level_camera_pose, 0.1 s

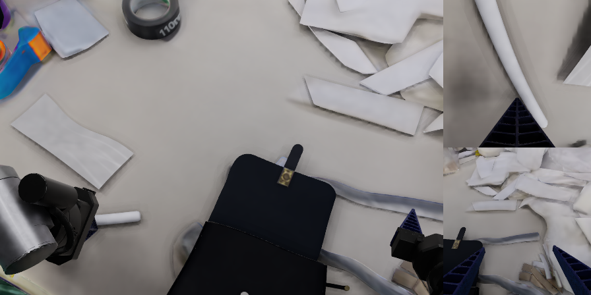R 308 656 161, 23 61 76, 96 2 -30, 103. L -226 860 206, 7 98 20, 34 -21 92, 0. Camera 879, 0 92 39, 100 0 0
R577664290523561576596502470103 L444715302507598520534479592000

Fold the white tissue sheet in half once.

L443715305507598521534478592000
